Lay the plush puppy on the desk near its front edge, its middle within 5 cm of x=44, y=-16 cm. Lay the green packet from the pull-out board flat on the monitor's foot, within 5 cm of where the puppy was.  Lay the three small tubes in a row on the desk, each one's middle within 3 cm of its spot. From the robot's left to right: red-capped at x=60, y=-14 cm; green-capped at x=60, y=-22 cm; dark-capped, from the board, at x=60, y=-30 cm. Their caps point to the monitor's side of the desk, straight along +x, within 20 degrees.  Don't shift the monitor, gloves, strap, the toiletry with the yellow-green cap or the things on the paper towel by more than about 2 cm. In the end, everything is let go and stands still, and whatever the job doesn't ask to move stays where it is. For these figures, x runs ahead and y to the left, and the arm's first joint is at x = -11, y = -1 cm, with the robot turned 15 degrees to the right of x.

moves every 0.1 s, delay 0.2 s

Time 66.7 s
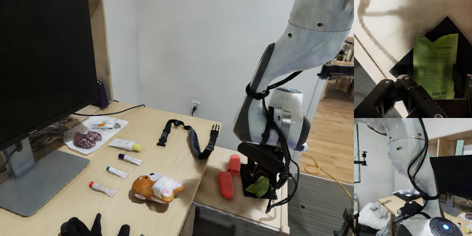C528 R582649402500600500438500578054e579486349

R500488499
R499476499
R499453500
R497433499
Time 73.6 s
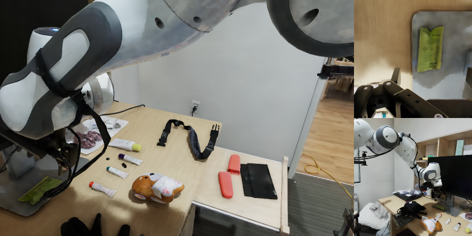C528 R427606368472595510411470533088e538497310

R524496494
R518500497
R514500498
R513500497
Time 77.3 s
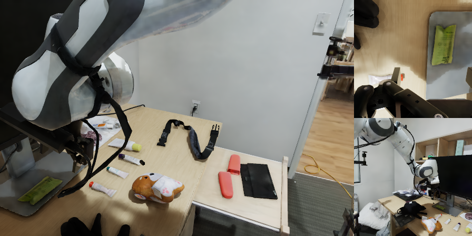C528 R436601365472596510410470532088e543485306

hold
hold
hold
hold
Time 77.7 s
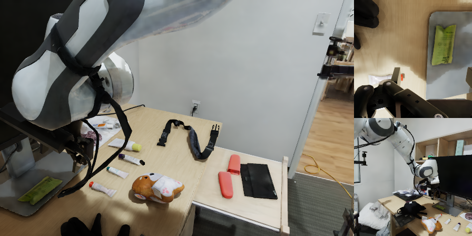C528 R436601365472596510410470532088e543485306

done
